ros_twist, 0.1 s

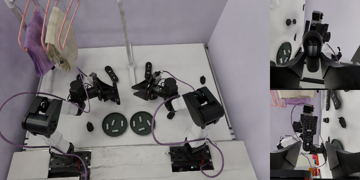R 310 -42 149, 43 90 -10, 0 -11 -99, 66. L 305 69 158, 38 -92 -10, 15 -4 99, 41. Camera -166 -26 967, 50 -1 -86, -5 -100 -1

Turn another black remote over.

right_twist: {linear: {x: 0.110, y: -0.136, z: -0.179}, angular: {x: -1.13, y: 0.19, z: -0.41}}
right_gripper: {position: 0.066}
left_twist: {linear: {x: -0.096, y: 0.165, z: -0.140}, angular: {x: 0.52, y: 1.00, z: 0.71}}
left_gripper: {position: 0.026}
